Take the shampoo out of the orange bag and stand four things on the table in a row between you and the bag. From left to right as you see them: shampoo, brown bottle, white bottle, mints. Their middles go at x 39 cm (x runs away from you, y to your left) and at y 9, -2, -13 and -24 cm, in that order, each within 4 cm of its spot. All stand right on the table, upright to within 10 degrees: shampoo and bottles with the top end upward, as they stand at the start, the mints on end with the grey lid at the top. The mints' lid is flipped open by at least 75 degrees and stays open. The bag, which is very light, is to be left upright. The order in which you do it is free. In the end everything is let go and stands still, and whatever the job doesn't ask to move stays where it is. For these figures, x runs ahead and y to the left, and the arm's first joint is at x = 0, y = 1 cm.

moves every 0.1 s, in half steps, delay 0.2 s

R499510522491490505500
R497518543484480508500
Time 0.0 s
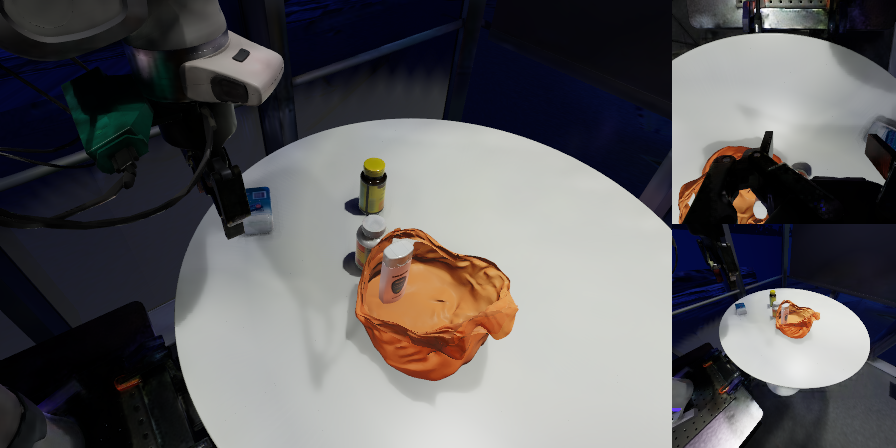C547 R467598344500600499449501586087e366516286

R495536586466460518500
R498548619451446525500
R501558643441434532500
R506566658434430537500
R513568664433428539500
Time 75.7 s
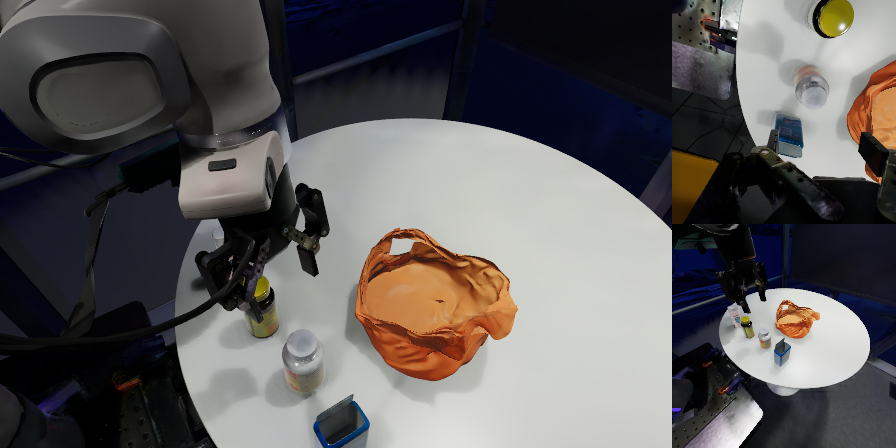C547 R486605320513598487568500573078e366515292

R496498499
hold
R501504497
R502506499
R500506500
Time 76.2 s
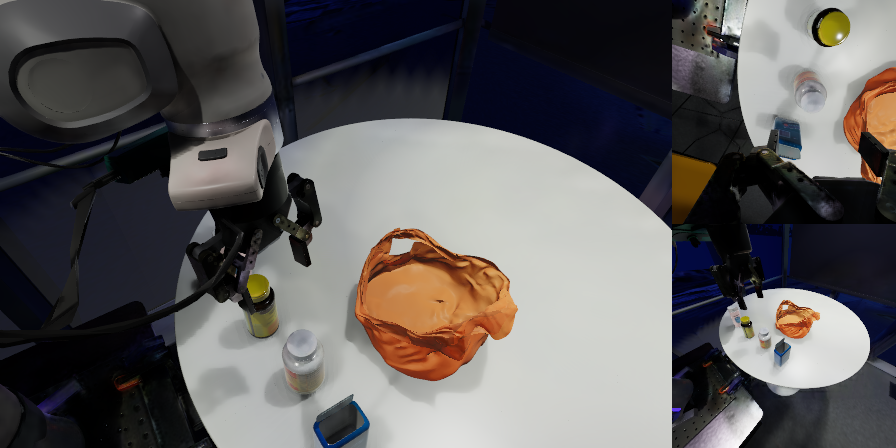C547 R485604321513598489568499574078e364515291

R500506500
R500506500
R500504500
R502504499
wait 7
R504500501
R504500501
R504498501
R504498501
hold
hold
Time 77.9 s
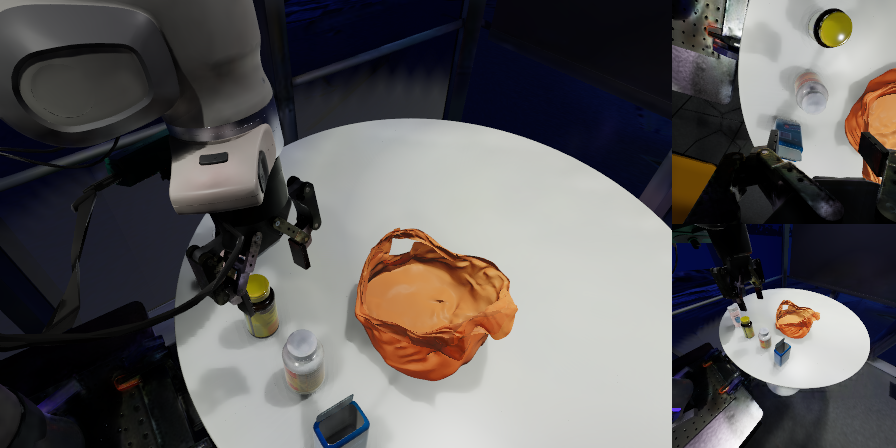C547 R484604321513599489567500574078e365515291

hold
hold
hold
hold
hold
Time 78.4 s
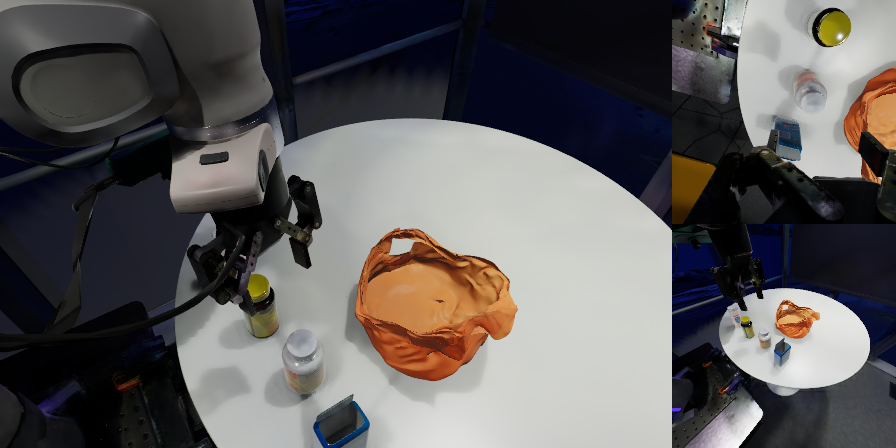C547 R485604321513599489567499574078e365515291

hold
hold
hold
hold
hold
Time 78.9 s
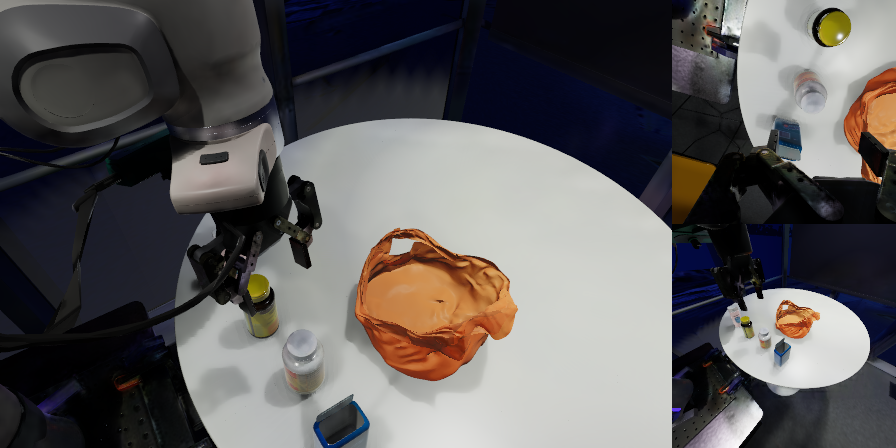C547 R485604321513599489567499574078e365515291

hold
hold
hold
hold
hold
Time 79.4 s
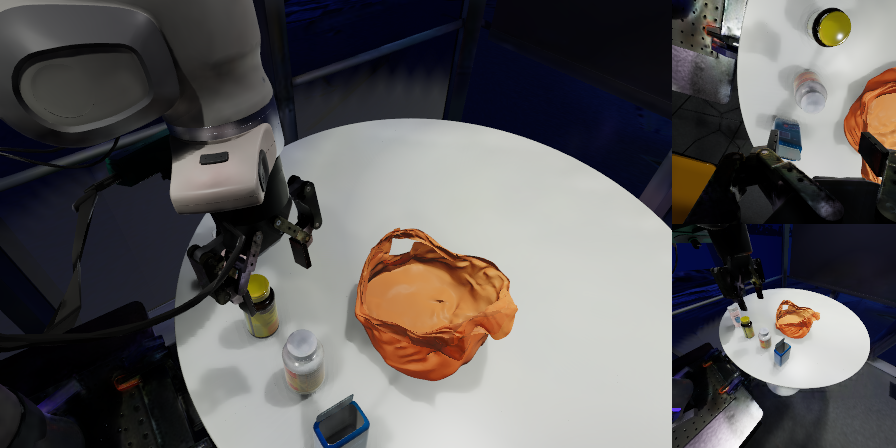C547 R485604321513599489567499574078e365515291

done
